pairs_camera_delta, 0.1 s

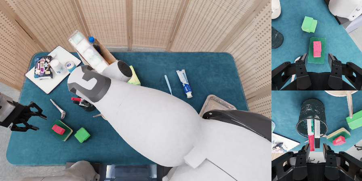R -257 37 723, -67 34 65, 13 93 -35, 30. L -453 150 686, 39 53 75, -48 81 -33, 46. Camera 855, 2 -36 -93

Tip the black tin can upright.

R: position x=+72 y=-15 z=-33 rotation rx=+1.8 ry=+1.1 rz=-13.7 grip=-30 | L: position x=+0 y=+0 z=+0 grip=-1
